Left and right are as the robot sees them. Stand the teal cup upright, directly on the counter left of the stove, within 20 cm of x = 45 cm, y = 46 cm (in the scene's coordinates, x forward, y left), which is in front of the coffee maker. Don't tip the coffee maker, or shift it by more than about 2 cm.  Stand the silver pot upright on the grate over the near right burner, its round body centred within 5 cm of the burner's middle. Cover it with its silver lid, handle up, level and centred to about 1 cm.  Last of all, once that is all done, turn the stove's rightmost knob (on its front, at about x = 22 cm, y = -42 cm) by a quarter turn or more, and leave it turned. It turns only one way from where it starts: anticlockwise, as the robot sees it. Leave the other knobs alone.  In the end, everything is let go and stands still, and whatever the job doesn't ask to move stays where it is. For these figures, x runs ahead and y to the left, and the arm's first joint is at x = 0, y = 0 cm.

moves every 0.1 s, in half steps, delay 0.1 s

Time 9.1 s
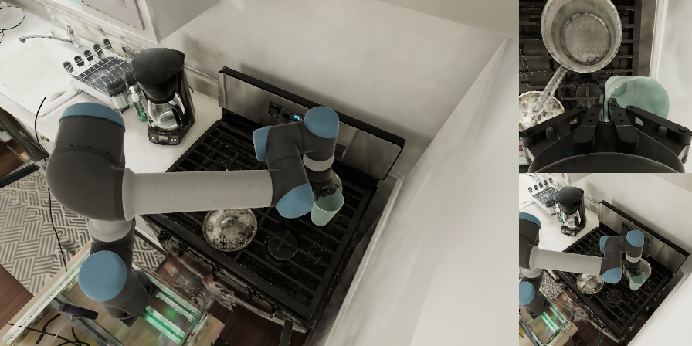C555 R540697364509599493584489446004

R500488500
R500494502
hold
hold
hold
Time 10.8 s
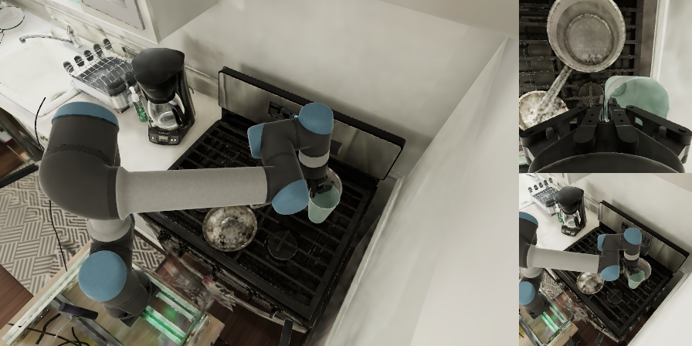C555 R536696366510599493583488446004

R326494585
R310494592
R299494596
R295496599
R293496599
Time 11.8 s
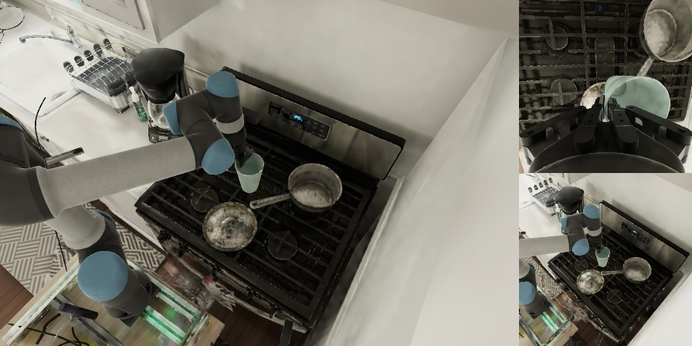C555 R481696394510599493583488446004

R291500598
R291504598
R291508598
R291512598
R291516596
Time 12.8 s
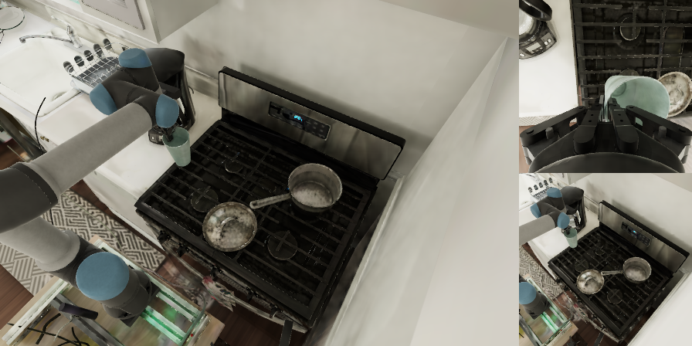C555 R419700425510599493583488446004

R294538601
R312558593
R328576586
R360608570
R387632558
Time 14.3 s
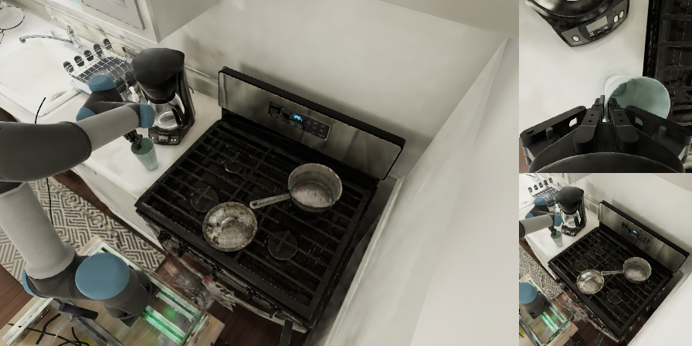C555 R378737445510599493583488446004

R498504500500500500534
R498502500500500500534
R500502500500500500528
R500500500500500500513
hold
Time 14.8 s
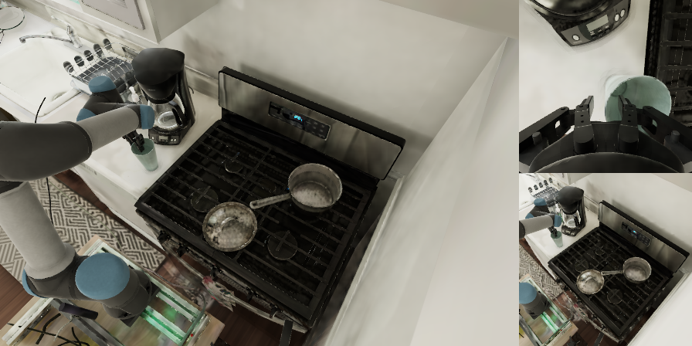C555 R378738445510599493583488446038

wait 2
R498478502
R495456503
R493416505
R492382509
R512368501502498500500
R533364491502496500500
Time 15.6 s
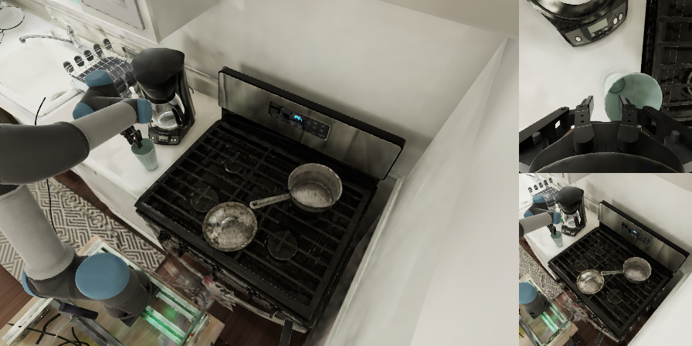C555 R377731445510599493583487446038

R578382470502494500500
R619402452500492500500
R657430434500492500500
R683452421500492498500
R698470414500494498500
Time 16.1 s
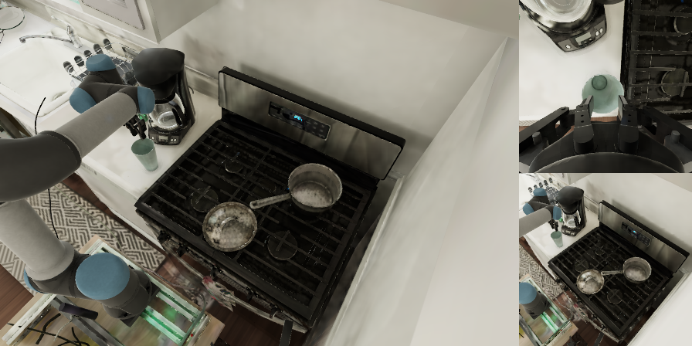C555 R389715441510599493585488449038

R708482409500494498500
R713488413
R717492415500494498500
R720496420500494500500
R721498425500494500500
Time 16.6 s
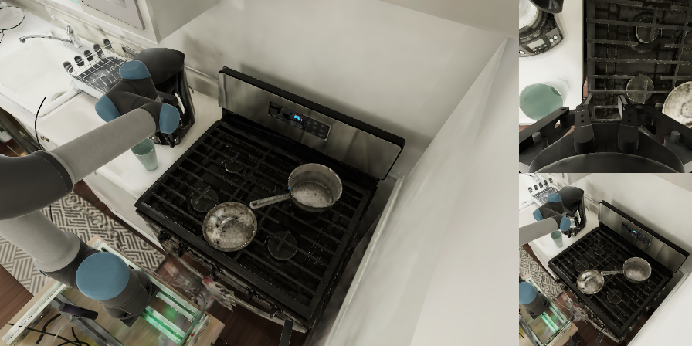C555 R420713428511599493587487452038

R723500431500494498500
R724502436500492498500
R726504440500492498500
R727506444500492498500
R730508449500492498500
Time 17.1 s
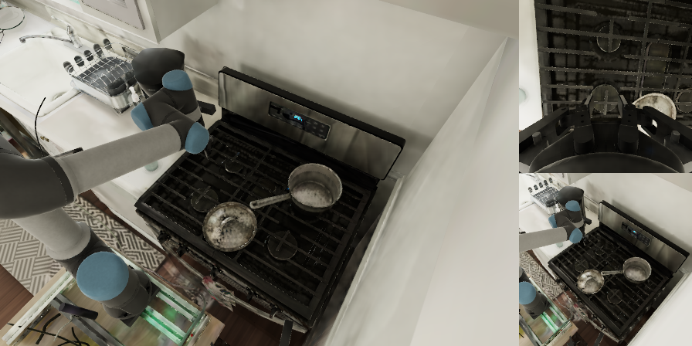C555 R452714418511599494588487455038

R731508453500494498500
R732508456500494498500
R734508458500494498500
R734510460500494500500
R734510460500494500500
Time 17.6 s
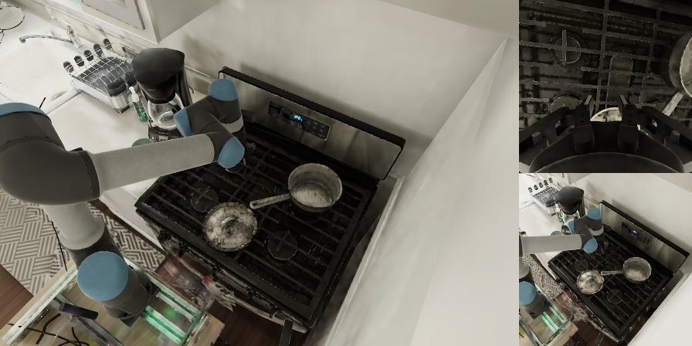C555 R486715412512599494590486458038

R719510463500494500500
R706508464500494498500
R668506471
R636504474
R592502483
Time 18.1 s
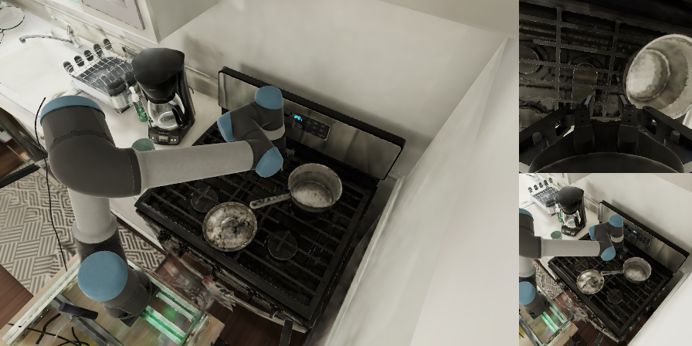C555 R517717407512599494591486461038

R558500488
R534498493
R519498496
R511496498
R506498499
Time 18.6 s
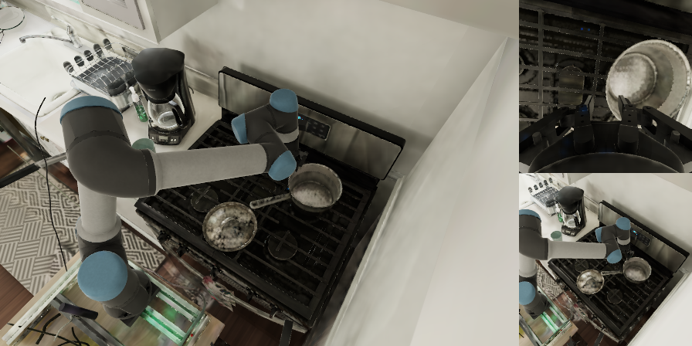C555 R526718405513599494591486461038

hold
hold
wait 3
R502518500
R504536499
R508564500
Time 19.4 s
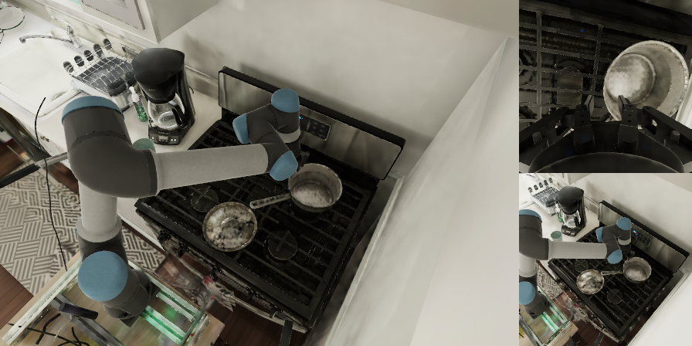C555 R527718405513599494591486461038

R513586499
R513598497
R513604495
R511594494
R509584494
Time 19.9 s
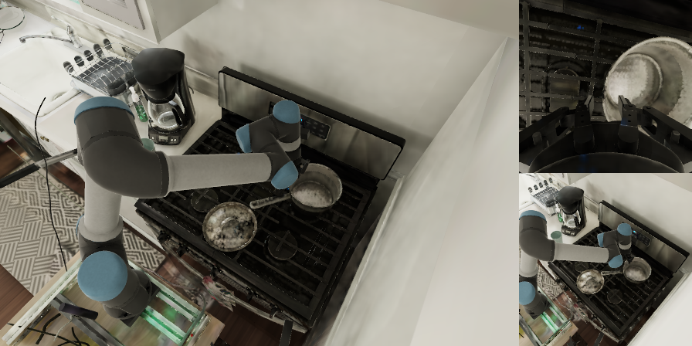C555 R529729405513599494591486461038

R505560495
R503540497
R500524498500498502462
R500514498500498502462
R498508498500498502462
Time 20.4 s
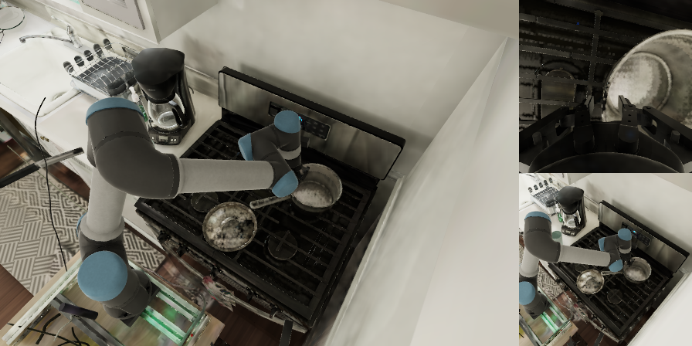C555 R530737404513599494591486461038

hold
R498500500500500500470
R500498500500500500485
hold
hold
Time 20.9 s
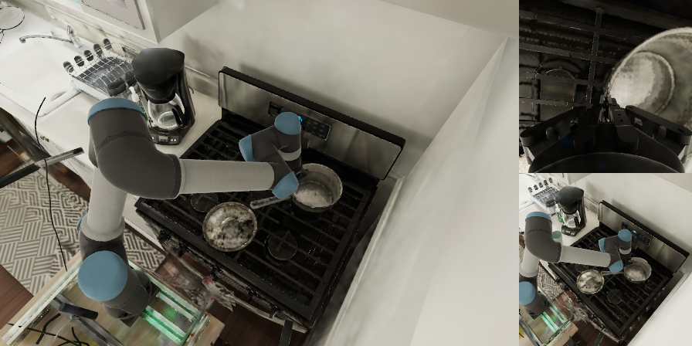C555 R530739404512599494592486462003

R500478500
R500458500
R500440500
R502424500
R503432503
R505446503
R505460503
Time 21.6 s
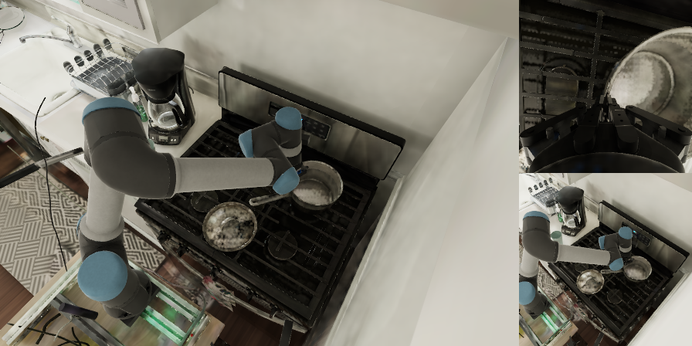C555 R529733404511599494592488462003

R505470503
R505476503
R505480503
R505486503
R504492501
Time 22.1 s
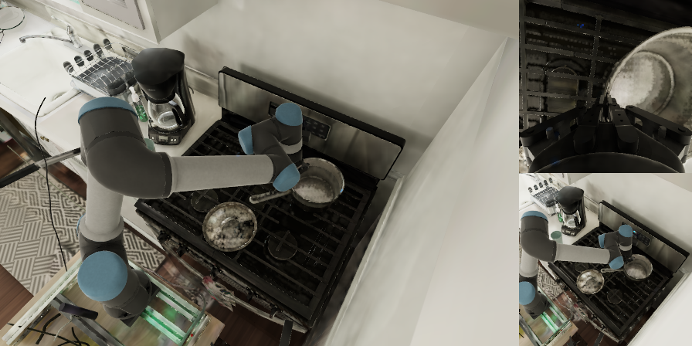C555 R529729404512599494592487462003

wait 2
R498506500
R498506500
R498506500
R498506500
R498506500
R498506500
R498506500
R498504500
hold
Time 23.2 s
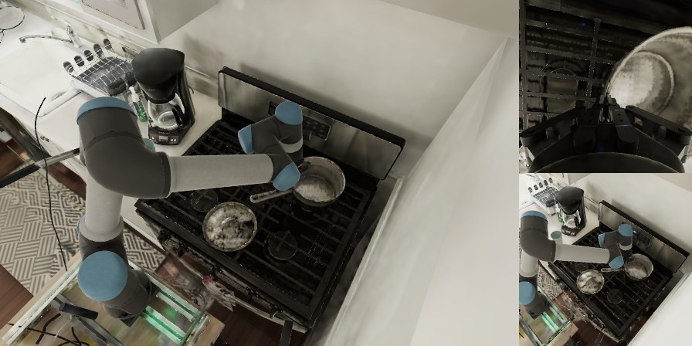C555 R530728404513599495591486462003

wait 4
R491500486
R482500472
R465500443500498500497
R452496418
R437494392502496498497
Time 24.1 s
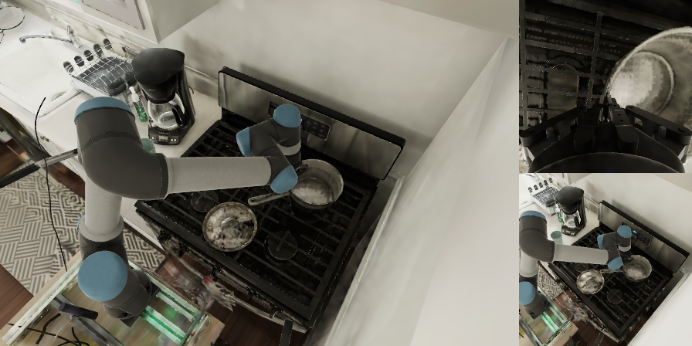C555 R527730401512599494592487462003

R425492373502494498497
R417492362502494498497
R412492356502494498497
R411492354500494498497
R411494354500494498497
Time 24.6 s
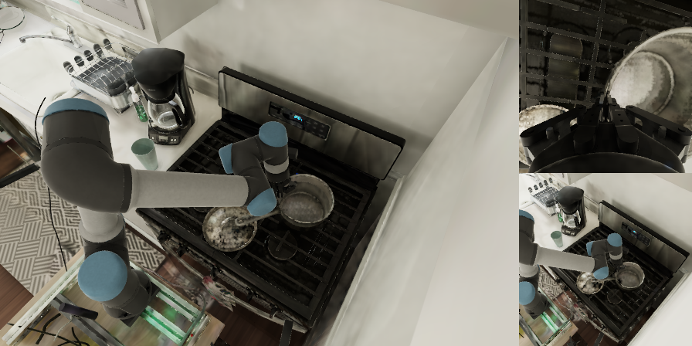C555 R516729383512599495593487465003

R418498368500494498497
R428504380500494498497
R442520408
R458536430
R473542455
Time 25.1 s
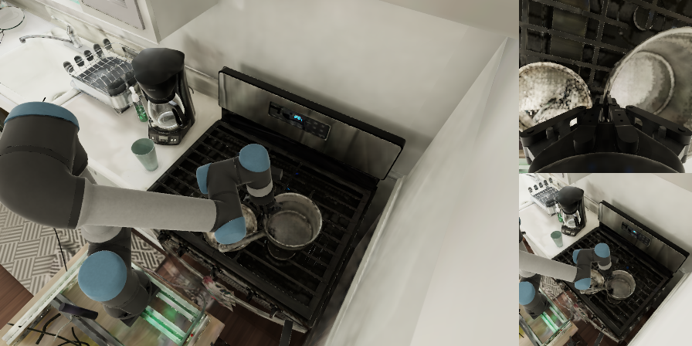C555 R504730364512599495594487468003

R485546472
R493538486
R498534491
R501522496
R502514498
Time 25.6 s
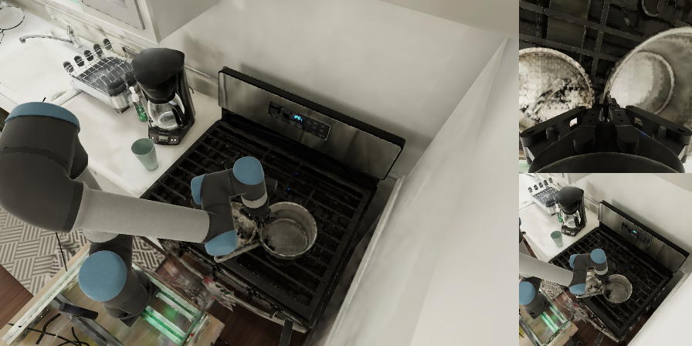C555 R501737360513599495594486468003

R502508498502500500535
R502504498502500500535
R502502498502500500535
R502500498500500500535
R502500498500500500528
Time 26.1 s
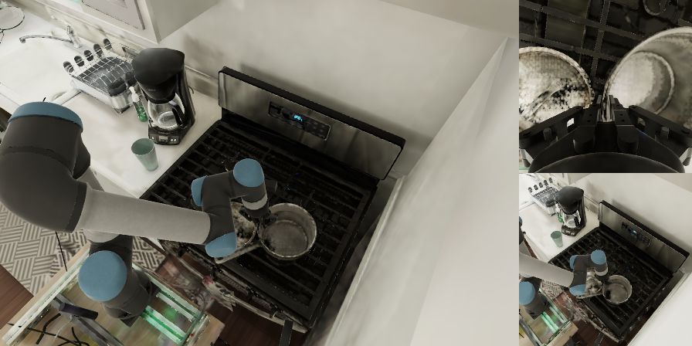C555 R502738360513599495594487468018

R500500500500500500513
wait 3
R496480501
R493458503
R487420503502514502500
R482388506503526503500
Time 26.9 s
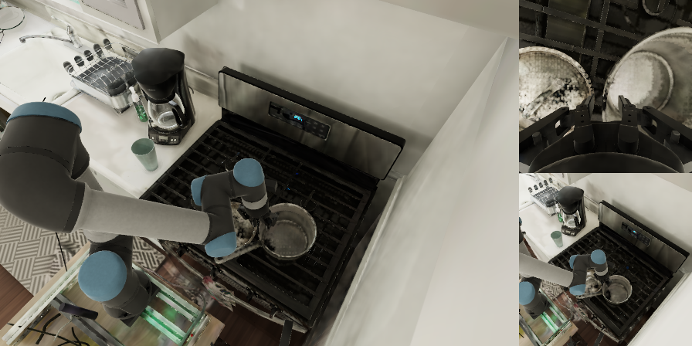C555 R501737359512599495594487468038

R463378510507550506500
R445380517509570508500
R409412523510584510500
R381444532512594513500
R366476533512592513500
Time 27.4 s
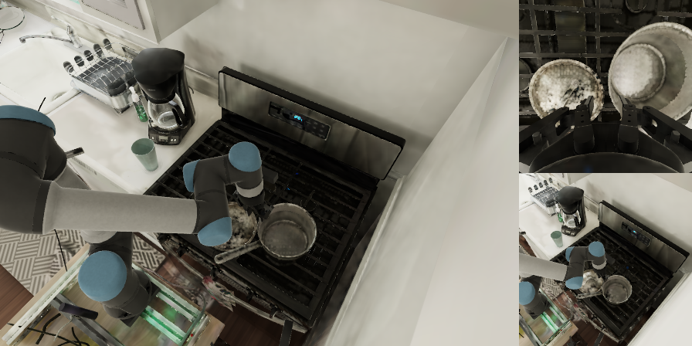C555 R495721361508600496582491444038

R362500534510588512500
R379514529508572510500
R401520524506558509500
R431516516505538505500
R457512511503524505500
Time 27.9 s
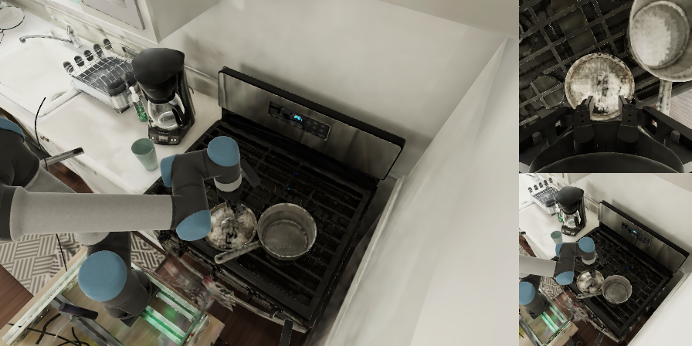C555 R477720365501600499553499415038

R474506507502512502500
R485504503
R489502502
R494500501
R494500501
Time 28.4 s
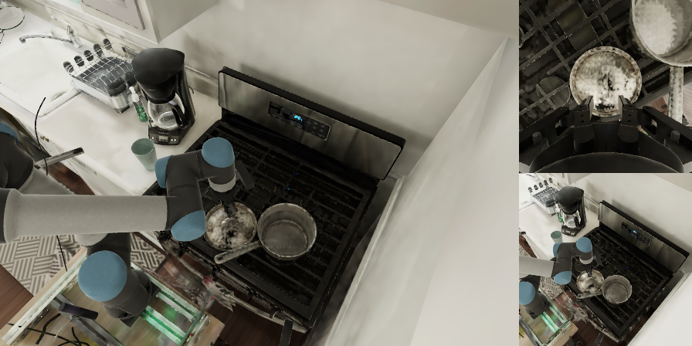C555 R474722366500600500546500411038

hold
hold
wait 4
R502518500
R504534501
R504564501
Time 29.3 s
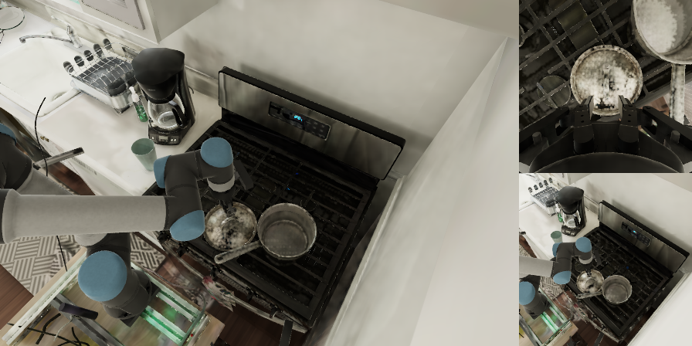C555 R473722366500600500546500411038

R504586499
R504598499
R502602498
R502590498
R500578498
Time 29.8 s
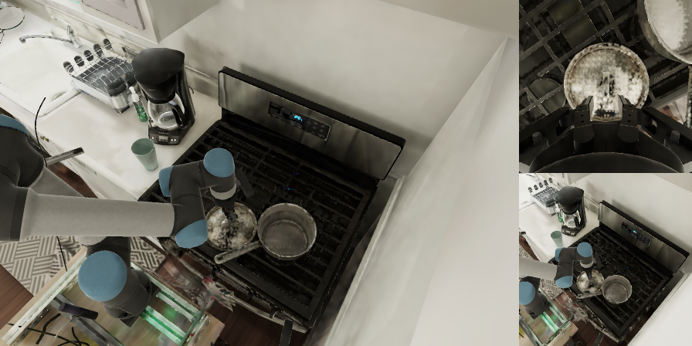C555 R473734366500600500546500411038

R500556498
R500536498
R500520498500500500462
R502512498500500500462
R502506498500500500462
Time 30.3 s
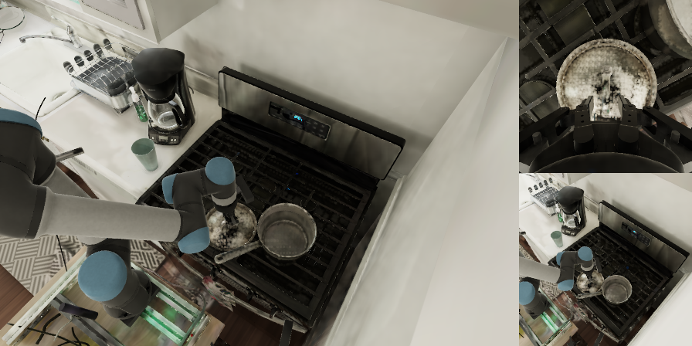C555 R473741366500600500546500411038

R502504498
R502504500500500500470
R500502500500500500485
R498480500500500500488
R496456501500500500488
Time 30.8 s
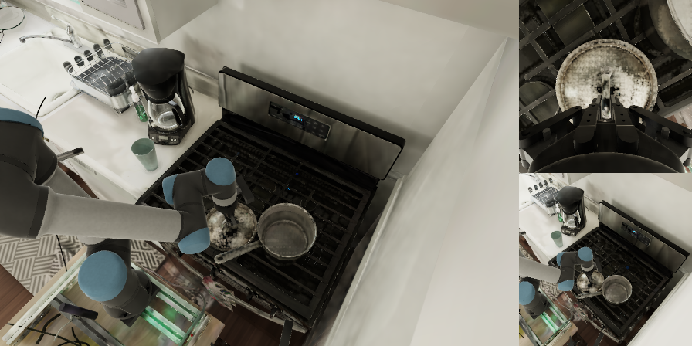C555 R473742366500600500546500411012

R492412500500500500488
R491370502
R491338504
R489318506
R489332506
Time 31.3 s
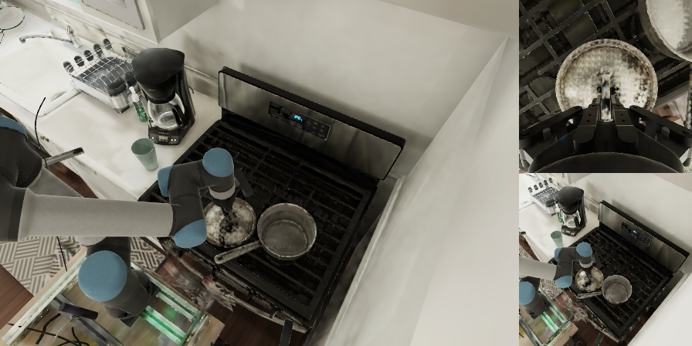C555 R472729366499600500546500411012

R489350506
R491392504
R493428503
R497458503
R498474502
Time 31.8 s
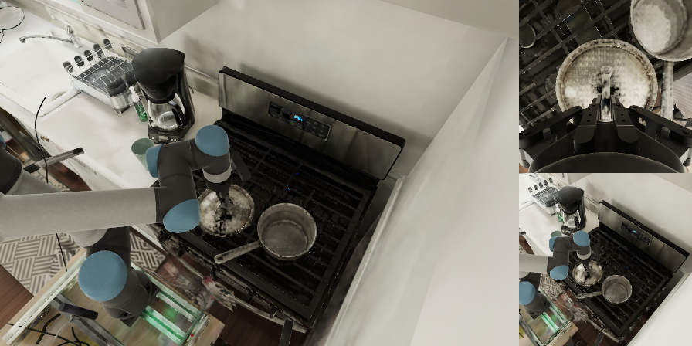C555 R471711367499600500546500411012

R500486502
R500494502
hold
R502504500
R502506500
